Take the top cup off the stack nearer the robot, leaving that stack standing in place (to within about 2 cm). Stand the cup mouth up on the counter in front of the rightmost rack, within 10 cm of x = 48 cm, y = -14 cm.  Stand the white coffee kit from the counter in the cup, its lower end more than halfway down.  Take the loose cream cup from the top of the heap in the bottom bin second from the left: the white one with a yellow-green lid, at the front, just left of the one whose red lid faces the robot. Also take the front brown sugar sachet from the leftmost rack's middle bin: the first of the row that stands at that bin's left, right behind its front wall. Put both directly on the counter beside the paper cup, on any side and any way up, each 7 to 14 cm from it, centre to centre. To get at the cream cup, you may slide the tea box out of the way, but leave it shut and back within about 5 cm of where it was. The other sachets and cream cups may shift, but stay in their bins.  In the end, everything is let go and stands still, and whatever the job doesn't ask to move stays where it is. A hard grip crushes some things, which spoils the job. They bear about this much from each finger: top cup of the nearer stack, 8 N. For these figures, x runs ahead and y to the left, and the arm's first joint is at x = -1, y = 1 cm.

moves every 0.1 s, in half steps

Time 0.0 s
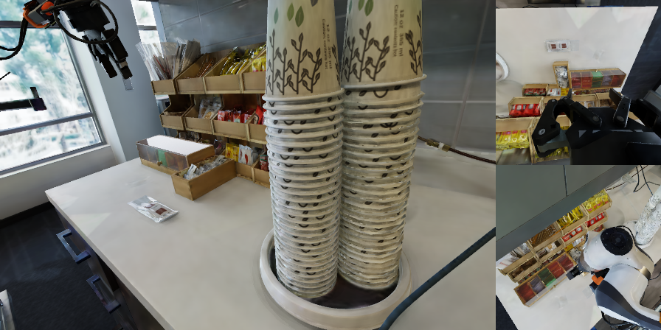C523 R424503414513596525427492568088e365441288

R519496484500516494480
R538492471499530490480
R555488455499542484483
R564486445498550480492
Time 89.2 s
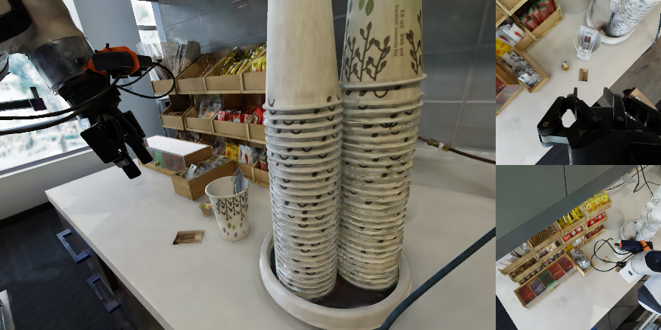C523 R450543354530595502505500400066e350448270

hold
hold
hold
hold
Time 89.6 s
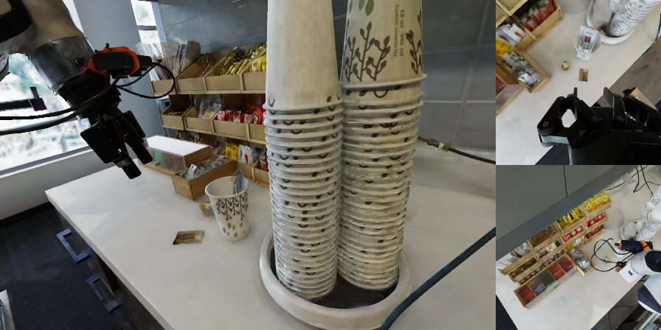C523 R450543354530595502505500400066e350448270

hold
hold
hold
hold
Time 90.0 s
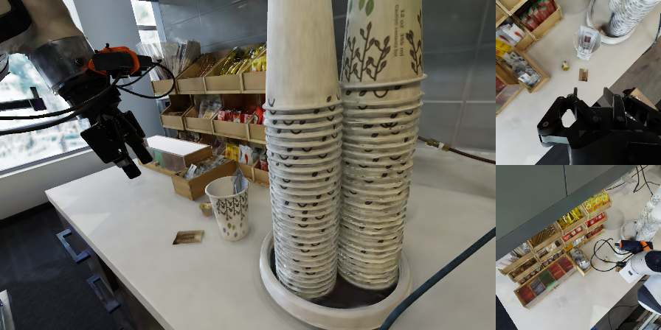C523 R450543354530595502505500400066e350448270

done
